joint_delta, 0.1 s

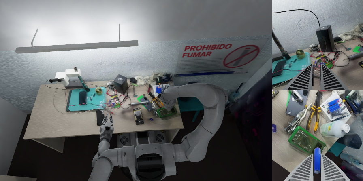R joints 70 -21 -156 -130 140 -41 -25, 423 -237 190, 29 -24 -93, 69 -62 37, 16. L joints 159 22 -19 -166 -13 27 10, 370 271 184, 93 -2 -37, -13 -95 -28, 17. Camera -146 49 1367, 53 -1 -85, -6 -100 -2

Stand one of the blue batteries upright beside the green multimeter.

R461503520528476454518492 L500500500500500500500501
